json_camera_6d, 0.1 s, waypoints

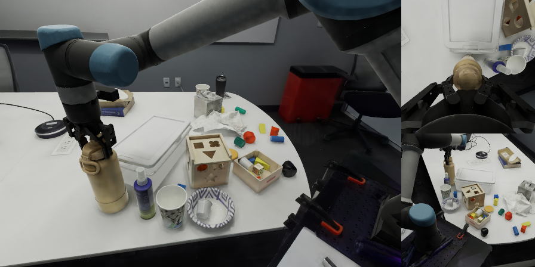R -285 46 567, -3 83 56, 94 22 -27, 69. Camera 590, 4 -83 -56
{"arm": {"position": [-0.285, 0.046, 0.567], "rotation": [0.341, -0.515, 0.786, 0.939, 0.216, -0.266], "gripper": 0.069}}

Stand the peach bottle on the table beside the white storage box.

{"arm": {"position": [-0.285, 0.047, 0.566], "rotation": [0.344, -0.513, 0.786, 0.938, 0.217, -0.269], "gripper": 0.085}}
